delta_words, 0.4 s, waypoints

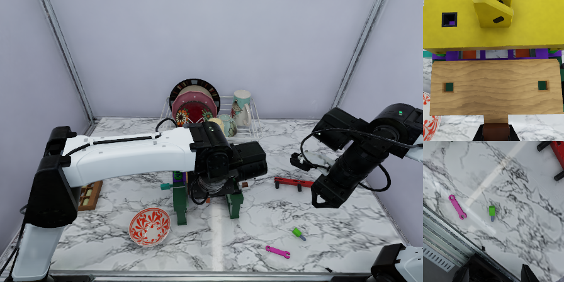R 274 461 339, -12 98 13, 73 0 68, 47. L -1 479 383, -6 87 49, 99 -1 14, 20. Camera 652, 1 64 77, 100 -2 0

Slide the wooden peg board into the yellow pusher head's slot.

R open 1 L right 2 down 1 away 8 tipnear 1 close 20
